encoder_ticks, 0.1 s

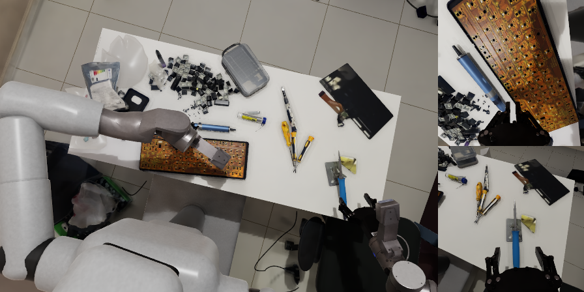R joints 56 125 -100 -110 65 -5 29, 255 -493 111, 62 27 -74, 39 -92 0, 69. L joints -88 22 109 -107 -21 60 -55, 328 37 54, 3 2 -100, -93 36 -3, 10. Camera 238 -92 1024, 9 3 -100, 23 -97 -1
2687,3470,908,794,2790,1992,2372,69,1049,2301,3284,833,1810,2728,1424,10

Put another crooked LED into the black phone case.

2687,3470,908,794,2790,1992,2372,70,1061,2230,3268,887,1802,2746,1420,11
